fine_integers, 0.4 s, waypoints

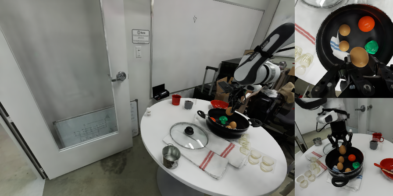R 536 -117 173, 1 -2 -100, 65 -76 2, 40. Camera 334 707 582, 72 -53 -45, -59 -81 1
53643,-11669,17256,29243,10831,30,3974

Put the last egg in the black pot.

56016,-12097,10641,29275,11510,-32,22
